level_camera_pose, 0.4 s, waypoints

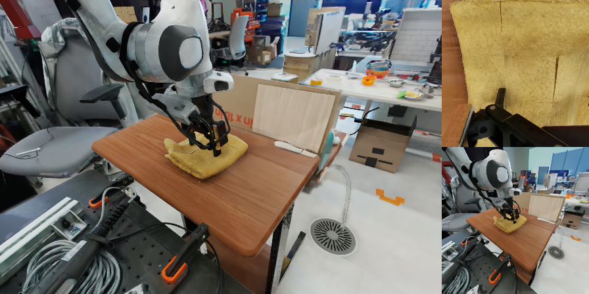R -62 333 487, 3 100 1, -75 2 66, 88. Camera 345, -3 55 83, 100 6 0
R484583372503600501425502566088

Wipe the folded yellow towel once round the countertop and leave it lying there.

R484585371500600499423500564088
